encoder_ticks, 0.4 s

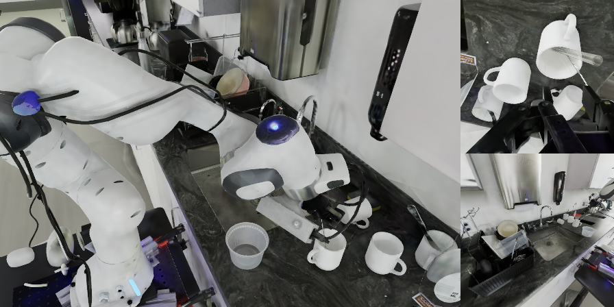R joints 19 -25 -51 -151 -11 159 -42, 460 -229 196, 49 0 -87, -23 96 -13, 34. Camera 22 -614 780, 36 73 -59, 90 -44 0
2265,1759,1463,335,1926,3855,1575,34

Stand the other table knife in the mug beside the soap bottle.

2207,1715,1549,327,1910,3786,1638,34
